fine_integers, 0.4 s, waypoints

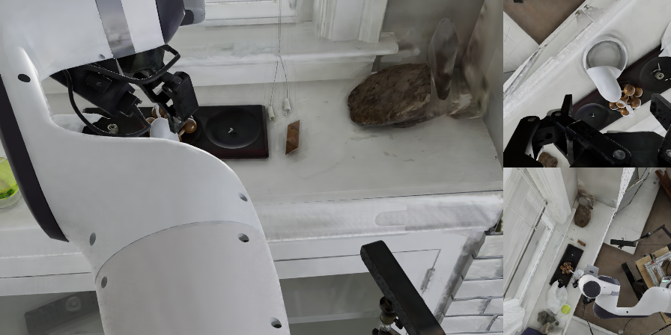R 383 575 180, 14 6 -99, -2 100 5, 84. Camera -9 117 748, 52 40 -75, 61 -79 1
38252,57498,18034,-285,29955,814,8368

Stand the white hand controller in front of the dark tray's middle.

37723,55673,18274,-96,29965,-162,8371
